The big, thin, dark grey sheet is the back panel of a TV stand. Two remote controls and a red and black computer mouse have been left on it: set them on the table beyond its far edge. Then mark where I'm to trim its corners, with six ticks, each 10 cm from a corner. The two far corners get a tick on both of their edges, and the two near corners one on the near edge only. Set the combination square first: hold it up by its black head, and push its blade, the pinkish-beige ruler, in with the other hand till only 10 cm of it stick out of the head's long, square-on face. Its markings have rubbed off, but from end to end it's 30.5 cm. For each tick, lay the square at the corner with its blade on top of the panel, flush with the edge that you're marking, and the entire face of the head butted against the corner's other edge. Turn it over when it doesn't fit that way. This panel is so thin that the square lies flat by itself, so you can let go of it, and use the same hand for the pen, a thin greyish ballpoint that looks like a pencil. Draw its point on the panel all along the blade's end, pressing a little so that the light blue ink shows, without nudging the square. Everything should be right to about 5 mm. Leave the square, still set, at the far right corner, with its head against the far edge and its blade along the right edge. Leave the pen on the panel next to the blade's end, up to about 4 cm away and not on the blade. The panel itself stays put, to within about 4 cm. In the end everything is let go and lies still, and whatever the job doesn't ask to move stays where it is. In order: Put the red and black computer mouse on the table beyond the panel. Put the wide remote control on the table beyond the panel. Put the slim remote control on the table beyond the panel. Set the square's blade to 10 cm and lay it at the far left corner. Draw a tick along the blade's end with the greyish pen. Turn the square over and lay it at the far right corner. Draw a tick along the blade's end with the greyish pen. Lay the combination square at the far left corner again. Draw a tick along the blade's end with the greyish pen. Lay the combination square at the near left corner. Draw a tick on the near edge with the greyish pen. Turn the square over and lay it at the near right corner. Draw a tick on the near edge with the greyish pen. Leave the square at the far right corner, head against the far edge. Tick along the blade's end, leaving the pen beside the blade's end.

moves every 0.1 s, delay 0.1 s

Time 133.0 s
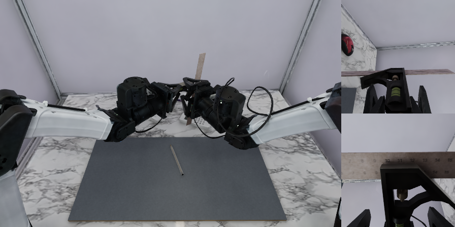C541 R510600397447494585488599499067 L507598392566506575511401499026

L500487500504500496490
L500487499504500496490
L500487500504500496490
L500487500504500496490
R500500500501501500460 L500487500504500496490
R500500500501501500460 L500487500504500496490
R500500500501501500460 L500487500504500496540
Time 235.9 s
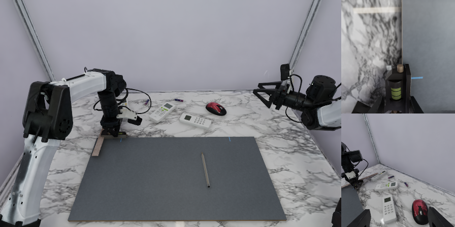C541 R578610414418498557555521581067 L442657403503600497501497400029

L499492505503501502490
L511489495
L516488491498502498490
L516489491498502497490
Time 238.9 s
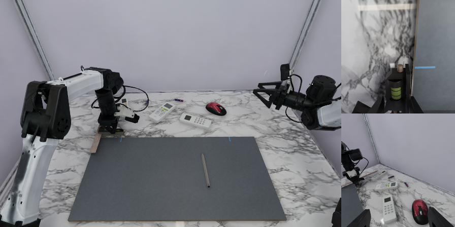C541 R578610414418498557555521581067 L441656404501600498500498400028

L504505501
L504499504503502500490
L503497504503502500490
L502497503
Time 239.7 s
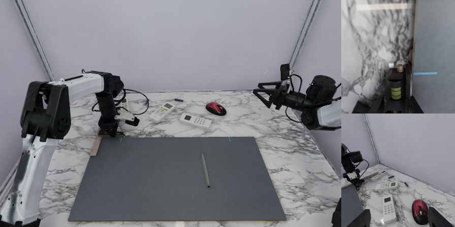C541 R578610414418498557555521581067 L441658404501600498500498400028

L501496502
L501497501
hold
hold
hold
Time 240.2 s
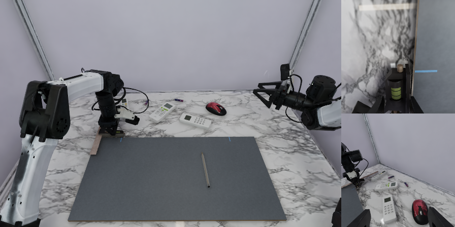C541 R578610414418498557555521581067 L441657404501600500499500400028

hold
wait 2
L499502499
L499502499500499500490
L499502497
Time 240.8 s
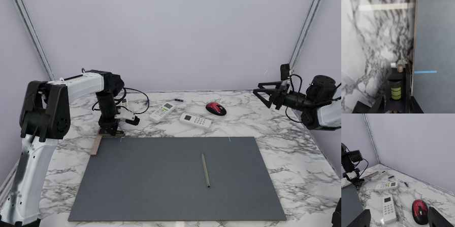C541 R578610414418498557555521581067 L441658404501600499498499400028

L500501496
L500498496
L501498497
L501498498
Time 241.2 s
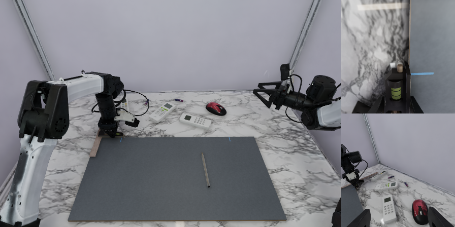C541 R578610414418498557555521581067 L441659403501600499498499400028

L501498498
L501499498
L501499498
L501499498
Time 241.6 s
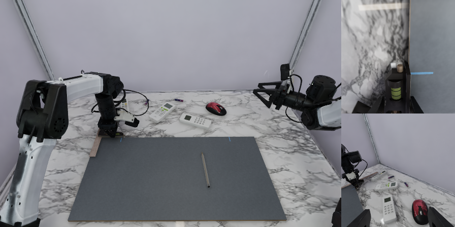C541 R578610414418498557555521581067 L441658403501600500498500400028

L501498498
L501499498
L501499499
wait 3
L501500500500499500530
L500500500500499500530
L502491499500498499528
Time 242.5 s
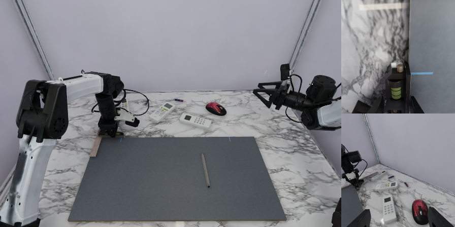C541 R578610414418498557555521581067 L441655403500600503499503400056

L504491496498497498500
L513494489497493496483
L521493482497488493483
L533497477500484490488
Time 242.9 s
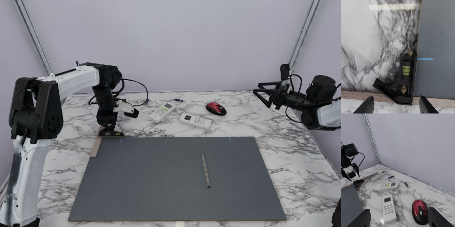C541 R578610414418498557555521581067 L443645405502599511504511401041

L541505474501481488500
L546518475502479487500
L549526482503477486500
L549529486505476485500
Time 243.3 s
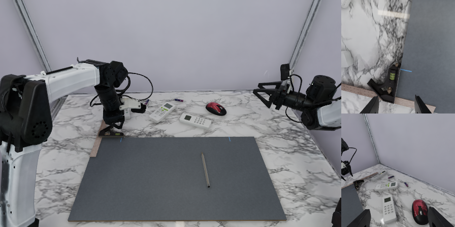C541 R578610414418498557555521581067 L455639395508598518521516404041

L550527488506475484500
L536524495504481488500
L536521498506480488500
L536522497506478488500
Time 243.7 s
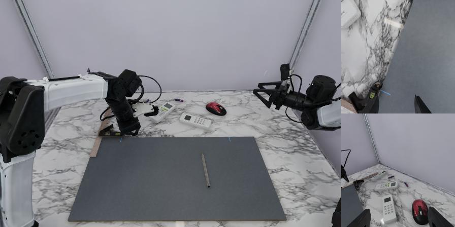C541 R578610414418498557555521581067 L468640390517594528539520410041

L526526496504482491500
L532524493505482490500
L536522495506480489500
L526523497504483492500
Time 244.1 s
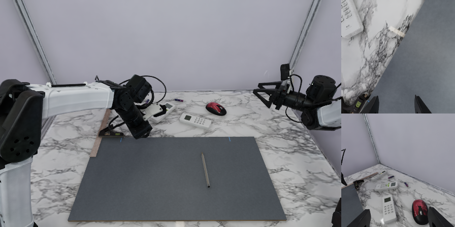C541 R578610414418498557555521581067 L477641387520590538556522420041

L531522495506481491500
L533522494507478490500
L523524496505481493500
L529523494506480491500
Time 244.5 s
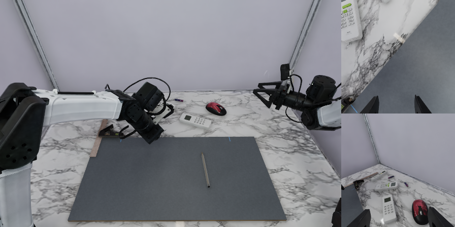C541 R578610414418498557555521581067 L486640384521586547568522430041

L530523494507478490500
L521526498505481493500
L526528494505480493500
L528532494506478493500
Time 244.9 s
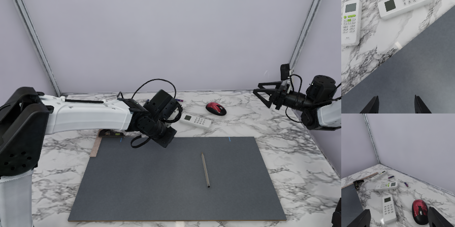C541 R578610414418498557555521581067 L496637380522579557580519442041

L521535498504481496500
L528535496505480495500
L531532496507478493500
L523530501506482495500
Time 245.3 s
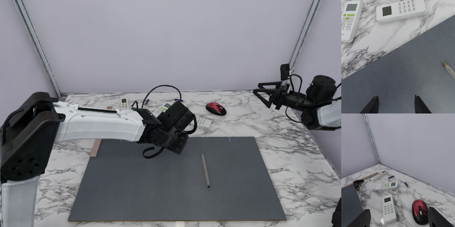C541 R578610414418498557555521581067 L506638376518573566590514459041

L526532496506481495500
L527533494506479495500
L520533499505481497500
L521537494505481499500
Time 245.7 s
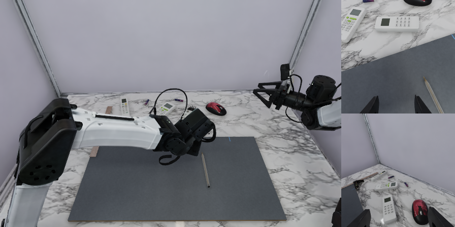C541 R578610414418498557555521581067 L516636373517567573596507472041

L515540492504481501500
L514539495504482501500
L511544494504484502500
L505547495503485504500
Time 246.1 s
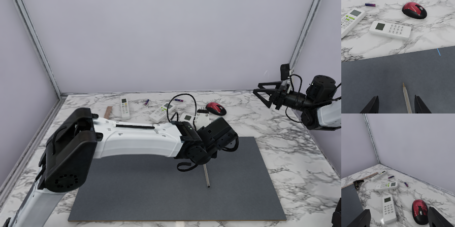C541 R578610414418498557555521581067 L525635370512561578599498486041

L504548497503486505500
L502548498503488506500
L499548498502490507500
L495546500501492508500
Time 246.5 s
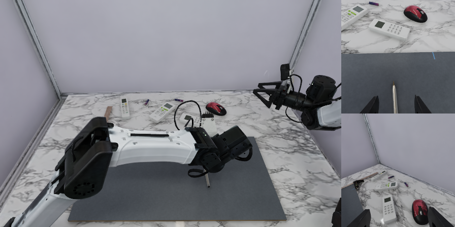C541 R578610414418498557555521581067 L530637368506558581600493497041

L494547501501494509500
L493549502501495509500
L494551502501495509500
L496552501501495509500
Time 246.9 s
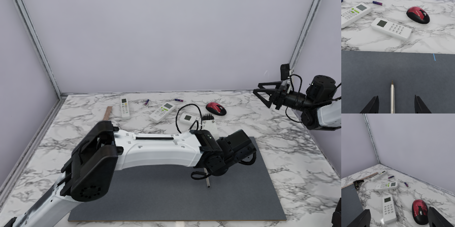C541 R578610414418498557555521581067 L531638368504557582600492501041

L496550501500496509500
L495547501500497510500
L493544501500498510500
L493543502500498510500
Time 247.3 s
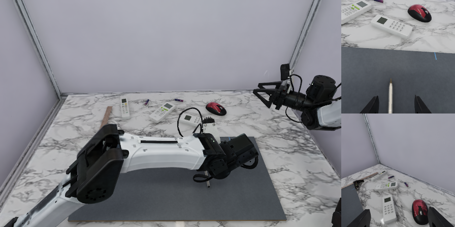C541 R578610414418498557555521581067 L531640367502557582600491503041

L493544502500499510500
L493544502500499510500
L493542501499499510500
L494535501499499508500
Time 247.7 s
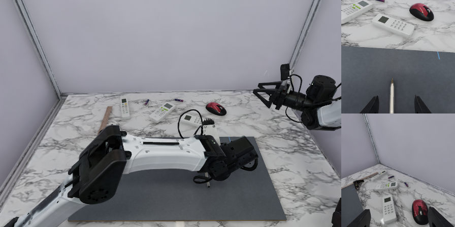C541 R578610414418498557555521581067 L531644368499556583600495504041

L496525500499500506500
L498512500
L499502501
hold
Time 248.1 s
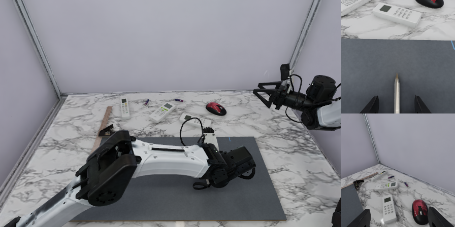C541 R578610414418498557555521581067 L530651368496557582600500505041

hold
L500503500
L499506499500501500500
L499511499500502500500
L499514498
L501511499500503499500
